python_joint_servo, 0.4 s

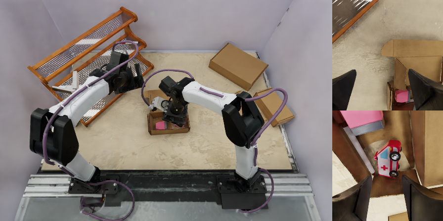R joints 42 116 88 -58 -6 -37, 280 -59 51, -2 13 -99, 98 -18 -4, 50. L joints -20 95 75 -31 -4 -31, 402 154 152, 62 -15 -77, 12 -95 28, 86. Camera -114 13 861, 48 -1 -88, 0 -100 1
right.servo_j([0.728, 2.027, 1.541, -1.004, -0.104, -0.648])
right.gripper.move(0.050)
left.servo_j([-0.348, 1.653, 1.316, -0.536, -0.075, -0.542])
left.gripper.move(0.086)

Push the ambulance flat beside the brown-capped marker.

right.servo_j([0.728, 2.042, 1.476, -0.918, -0.103, -0.627])
left.gripper.move(0.087)
